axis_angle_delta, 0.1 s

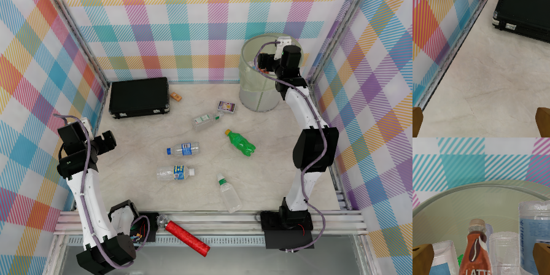R 602 -269 323, 96 5 -26, 6 -100 1, 81. L 235 415 253, 65 30 -70, 42 -91 0, 91. Camera -159 -1 970, 50 1 -87, 0 -100 -2

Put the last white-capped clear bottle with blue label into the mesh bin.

right position: 0.0 -0.1 0.6; rotation: 0.06 -0.95 -0.30 0.9; gripper: 8.2
left position: 0.0 0.0 0.0; gripper: 9.2
